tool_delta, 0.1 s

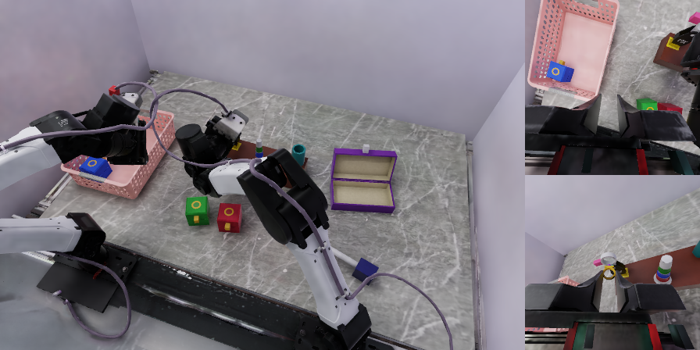R -103 658 675, 34 12 93, 83 43 -36, 25. L -307 632 565, 4 70 71, 100 -1 -5, 33. Camera 799, 0 78 62, 100 1 0

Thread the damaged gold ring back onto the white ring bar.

R498500497500499500475 L500500500500500500501
